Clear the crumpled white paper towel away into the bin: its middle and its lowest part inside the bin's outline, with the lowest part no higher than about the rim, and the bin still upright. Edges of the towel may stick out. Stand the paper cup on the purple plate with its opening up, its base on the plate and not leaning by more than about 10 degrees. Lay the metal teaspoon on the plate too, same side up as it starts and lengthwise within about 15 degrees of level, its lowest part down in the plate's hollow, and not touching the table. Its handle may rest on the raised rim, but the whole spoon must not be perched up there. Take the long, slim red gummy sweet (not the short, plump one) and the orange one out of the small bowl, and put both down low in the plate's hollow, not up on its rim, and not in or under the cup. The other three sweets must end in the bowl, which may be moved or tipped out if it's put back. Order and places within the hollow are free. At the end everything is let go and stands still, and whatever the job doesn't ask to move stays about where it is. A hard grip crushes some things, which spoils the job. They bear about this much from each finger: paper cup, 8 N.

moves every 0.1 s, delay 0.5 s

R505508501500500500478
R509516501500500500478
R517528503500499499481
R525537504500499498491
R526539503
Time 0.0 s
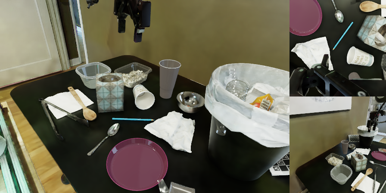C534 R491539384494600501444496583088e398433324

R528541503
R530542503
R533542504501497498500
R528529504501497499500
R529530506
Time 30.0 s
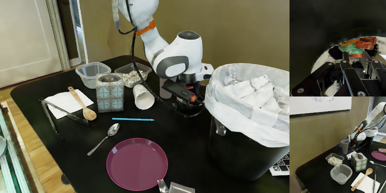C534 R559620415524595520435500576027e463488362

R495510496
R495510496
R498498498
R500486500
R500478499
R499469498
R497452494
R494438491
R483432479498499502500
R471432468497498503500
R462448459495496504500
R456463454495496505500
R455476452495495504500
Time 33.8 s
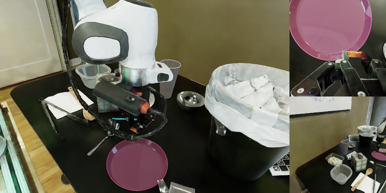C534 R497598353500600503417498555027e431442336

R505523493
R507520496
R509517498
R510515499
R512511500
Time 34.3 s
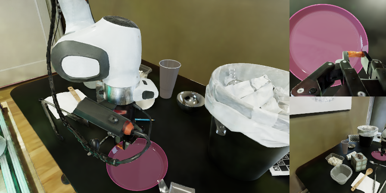C534 R487606343498600500414498552027e434443335

R513509500
R514509501
R515510501
R515511501
R514510501
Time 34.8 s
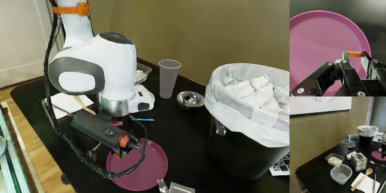C534 R485614341498600499414499551027e441448336

R514508501
R514505501
R515503501
R515501501
R514501501
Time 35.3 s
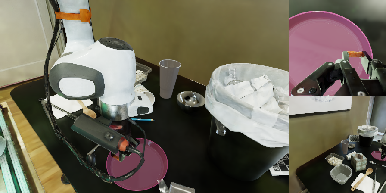C534 R485617341498600499414499551027e444450336

R512501501
R507501500
R504501500
hold
hold
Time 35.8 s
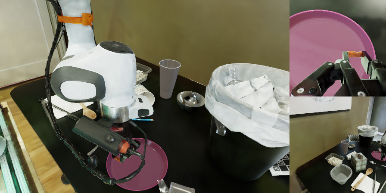C534 R486618341499600499414499551027e446451336

hold
hold
hold
R499499500500500500511
R499499500500500500511
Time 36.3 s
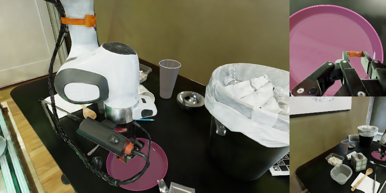C534 R489619341500600500414500551027e447452336

R499499500500500500508
hold
hold
hold
hold
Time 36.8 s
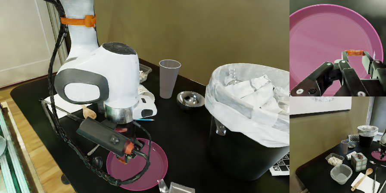C534 R489619341500600500414500551034e447452336

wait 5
R499490500
R500480501
R501460503
R501442504
R506427510498500503500
R510419518497500503500
R519423530496500503500
R528431539495500504500
R532453540495501504500
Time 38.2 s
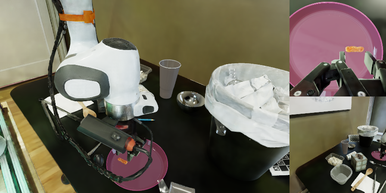C534 R490615342501600500413501550038e443450335

R535473538495501505500
R536489536495501505500
R527499526495501505500
R529505528495500505500
R530507531495500505500
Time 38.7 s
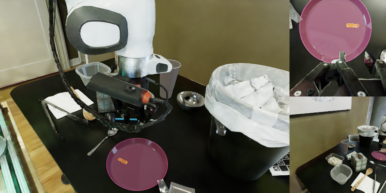C534 R496592348500600497413501549038e424438333

R535507536495500505500
R529506531495500504500
R530506533495500504500
R532506534495501505500
R535505538495501505500
